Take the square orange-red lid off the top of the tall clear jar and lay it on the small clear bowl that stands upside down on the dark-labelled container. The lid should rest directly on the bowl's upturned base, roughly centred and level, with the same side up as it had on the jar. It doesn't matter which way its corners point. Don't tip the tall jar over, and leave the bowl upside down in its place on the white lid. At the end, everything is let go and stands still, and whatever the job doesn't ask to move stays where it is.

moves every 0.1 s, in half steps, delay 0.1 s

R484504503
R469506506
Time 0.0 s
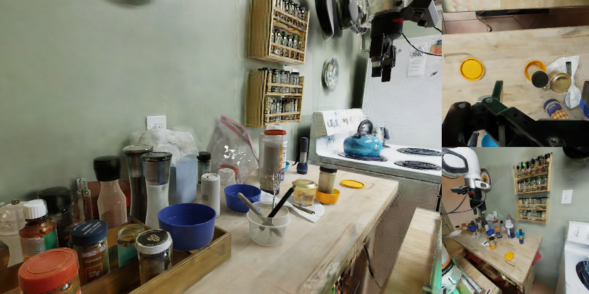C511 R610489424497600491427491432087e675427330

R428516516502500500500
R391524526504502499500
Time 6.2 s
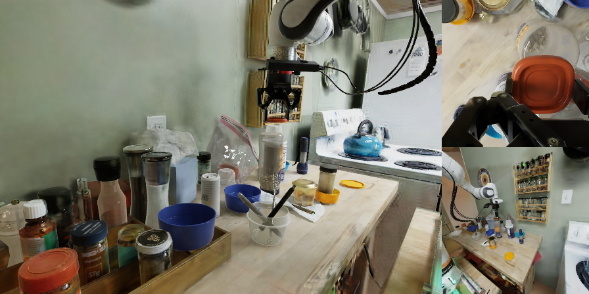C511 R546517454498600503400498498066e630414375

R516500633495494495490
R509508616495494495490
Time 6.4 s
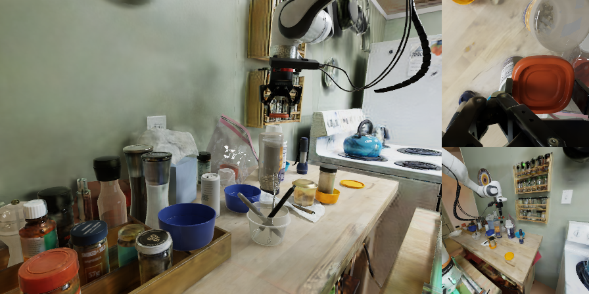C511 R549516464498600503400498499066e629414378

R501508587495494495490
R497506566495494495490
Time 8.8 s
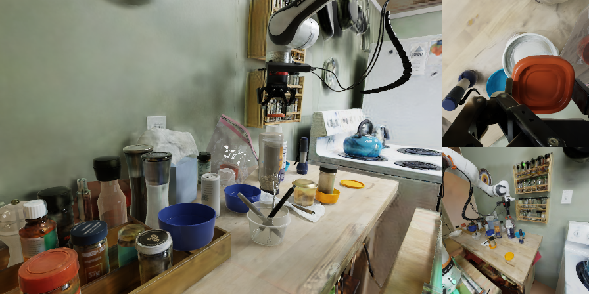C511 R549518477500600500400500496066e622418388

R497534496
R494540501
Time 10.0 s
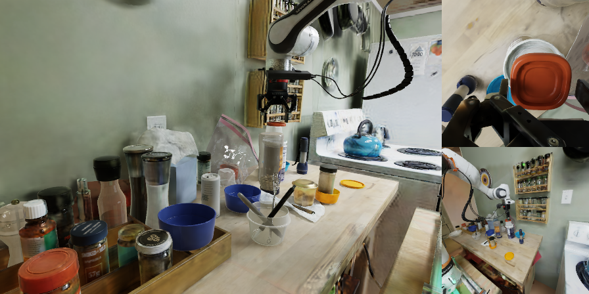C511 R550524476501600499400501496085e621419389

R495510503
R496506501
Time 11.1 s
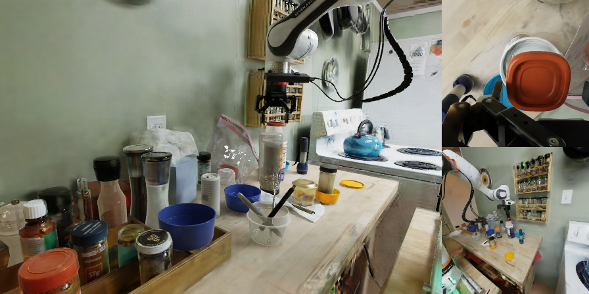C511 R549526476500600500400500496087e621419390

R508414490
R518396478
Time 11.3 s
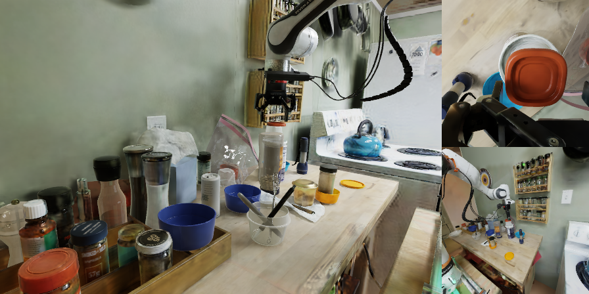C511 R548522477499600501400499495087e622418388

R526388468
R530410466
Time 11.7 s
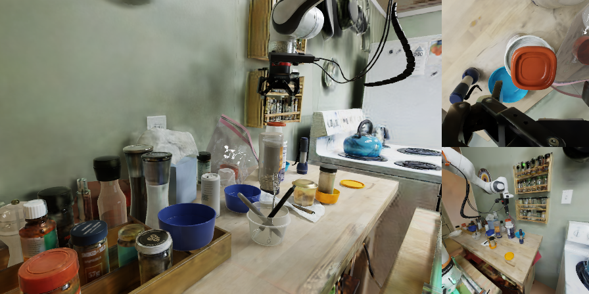C511 R551507474499600502400499495087e626416383

R519486482
R516498487
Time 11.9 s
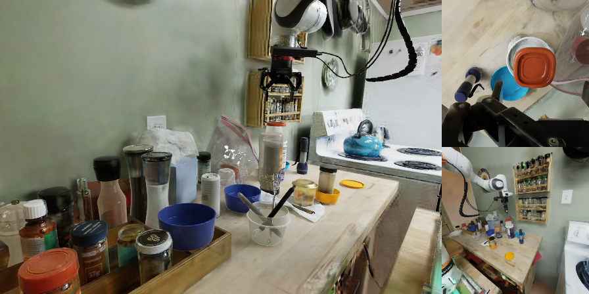C511 R551505473499600502400499495087e627415382

R514502487
R511500492
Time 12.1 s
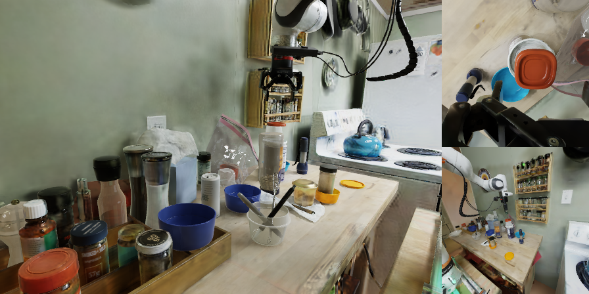C511 R552506472499600501400499495087e627415382

R507496495
R505494497
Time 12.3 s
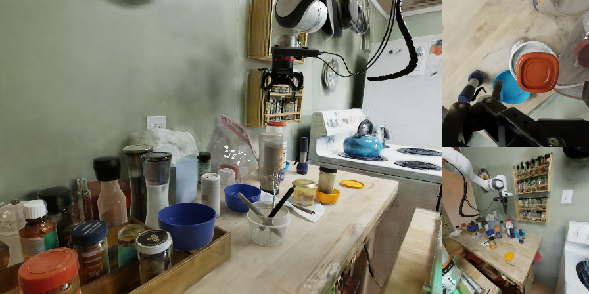C511 R553506472500600500400500495087e628415382

R504494499
hold
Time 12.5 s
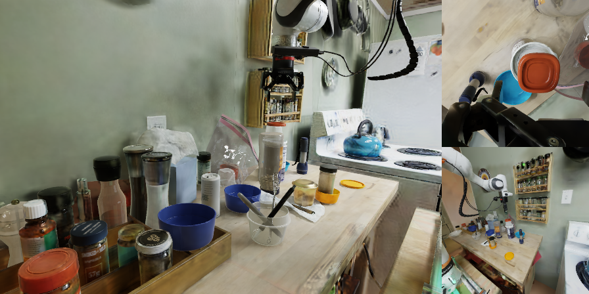C511 R553505471500600500400500496087e628415381

hold
hold
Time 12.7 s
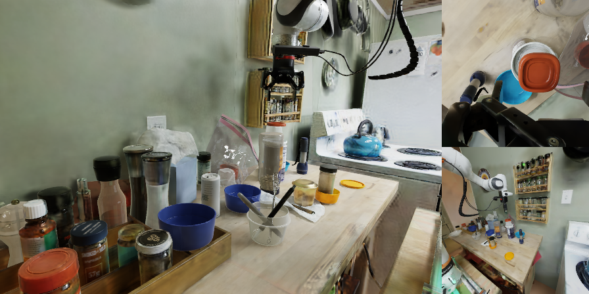C511 R553505471500600500400500496087e628415381

hold
hold
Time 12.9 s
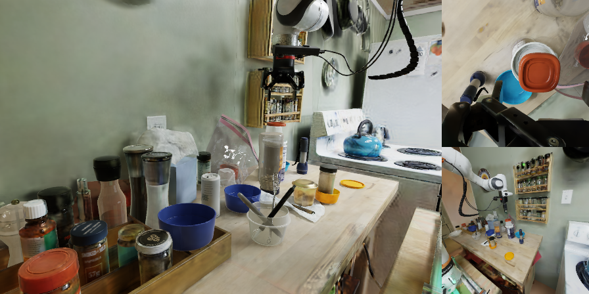C511 R553505471500600500400500496087e628415381

hold
hold
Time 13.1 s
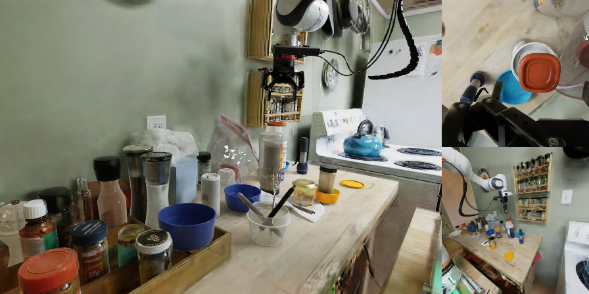C511 R553505471500600500400500496087e628415381

hold
hold
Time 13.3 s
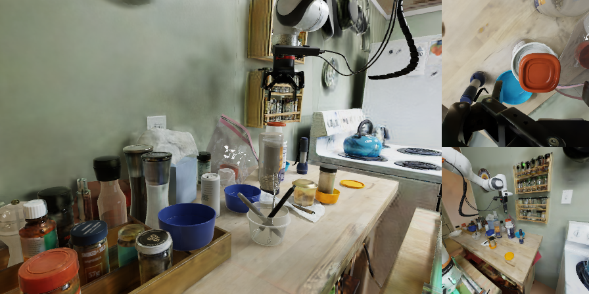C511 R553505471500600500400500496087e628415381

hold
hold
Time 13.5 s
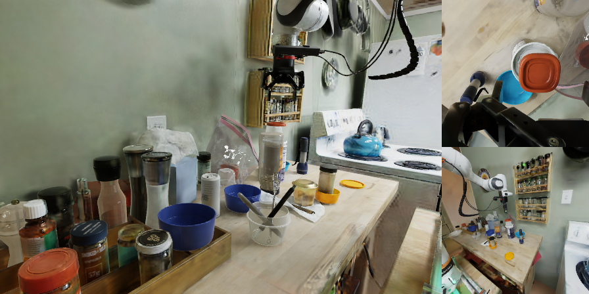C511 R553505471500600500400500496087e628415381

hold
hold
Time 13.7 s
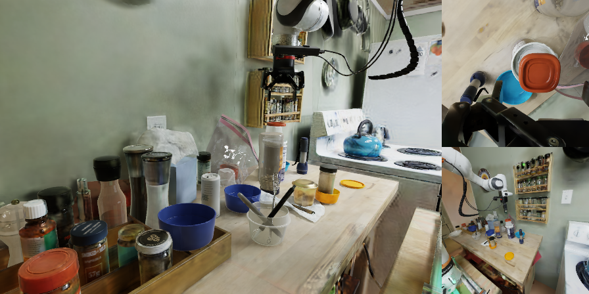C511 R553505471500600500400500496087e628415381

hold
hold
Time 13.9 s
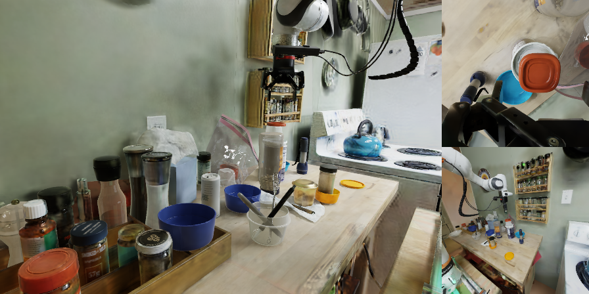C511 R553505471500600500400500496087e628415381

done
